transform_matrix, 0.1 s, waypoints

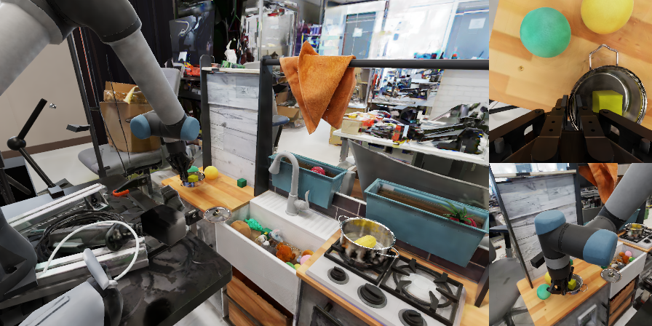R 561 368 65, 13 -7 -99, 34 -93 11, 9. Camera 108 -489 504, 63 68 -38, 73 -68 0
matrix: 0.931 0.343 0.127 0.561 0.353 -0.933 -0.067 0.368 0.096 0.107 -0.990 0.065; gripper: 0.009

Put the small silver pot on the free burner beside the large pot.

matrix: 0.931 0.342 0.128 0.567 0.351 -0.935 -0.054 0.299 0.101 0.096 -0.990 0.117; gripper: 0.000
